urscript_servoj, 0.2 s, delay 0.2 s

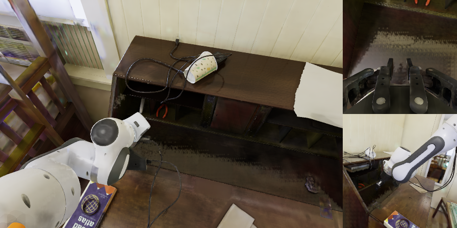R joints 47 26 -33 -122 28 170 -12, 663 131 94, 45 0 -89, 10 -99 5, 26. Camera 265 -81 866, 58 11 -81, 19 -98 0
servoj([0.8170, 0.4615, -0.5683, -2.1364, 0.4904, 2.9742, -0.2054])
rq_move(180)

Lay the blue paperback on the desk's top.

servoj([1.3909, 0.4887, -0.9884, -2.1402, 0.0530, 2.4792, 0.3310])
rq_move(126)
